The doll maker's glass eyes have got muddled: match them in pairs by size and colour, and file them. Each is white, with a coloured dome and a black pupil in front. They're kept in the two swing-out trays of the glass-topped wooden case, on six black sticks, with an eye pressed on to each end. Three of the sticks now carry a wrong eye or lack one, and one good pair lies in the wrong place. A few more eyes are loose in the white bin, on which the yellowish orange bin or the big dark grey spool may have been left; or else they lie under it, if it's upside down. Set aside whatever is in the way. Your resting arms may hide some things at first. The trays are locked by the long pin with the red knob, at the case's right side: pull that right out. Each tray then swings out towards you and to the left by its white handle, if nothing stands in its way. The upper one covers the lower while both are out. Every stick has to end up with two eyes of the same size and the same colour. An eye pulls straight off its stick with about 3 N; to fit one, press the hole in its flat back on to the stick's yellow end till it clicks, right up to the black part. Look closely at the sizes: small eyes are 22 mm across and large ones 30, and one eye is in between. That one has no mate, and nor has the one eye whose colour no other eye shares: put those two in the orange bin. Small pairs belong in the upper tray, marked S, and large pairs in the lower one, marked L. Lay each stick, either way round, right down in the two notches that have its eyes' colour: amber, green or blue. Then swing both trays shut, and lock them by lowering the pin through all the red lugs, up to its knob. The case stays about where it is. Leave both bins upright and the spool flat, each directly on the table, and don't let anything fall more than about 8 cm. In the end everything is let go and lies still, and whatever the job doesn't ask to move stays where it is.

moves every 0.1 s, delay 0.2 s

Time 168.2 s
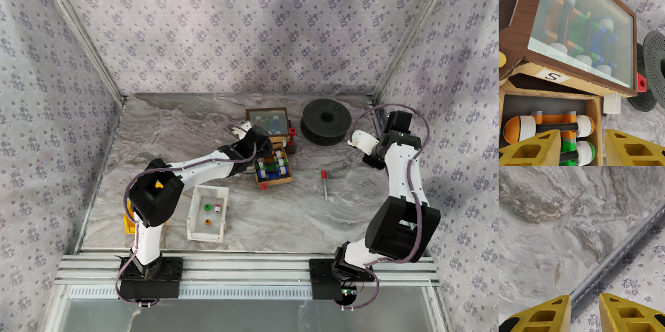C561 R605696368516590540559459569018 L513705389534564569581443513027

R502481505508499497500 L514532493499501534500
R501481505508499497500 L514533490500502537500
R501480506508499496500 L511534489499501539500
R501480505508499496500 L507535490499501540500
R502482505507500496500 L504535491499500538500
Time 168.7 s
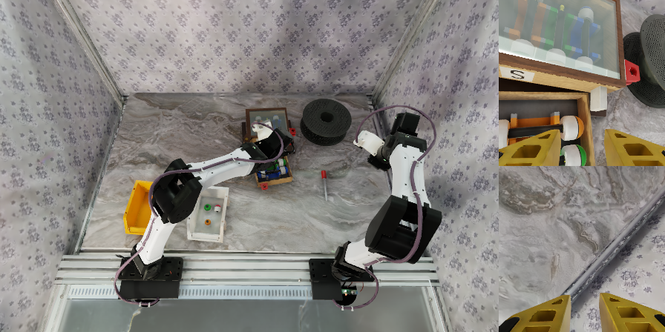C561 R606695368516590541559458569018 L524705389520566572593464507027

R502487503505500497500 L501535489499500537500
R502495502 L500535491499500531500
R502499501 L500534493498501526500
L498534494498501522500
L494532494497500519500
